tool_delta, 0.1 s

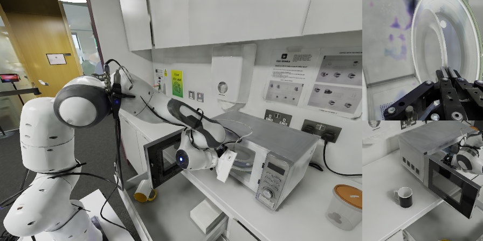R 234 498 616, 71 43 56, -34 90 -26, 5. Camera 593, -1 42 91, 100 3 0

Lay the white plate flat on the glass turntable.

R501506502499500500495
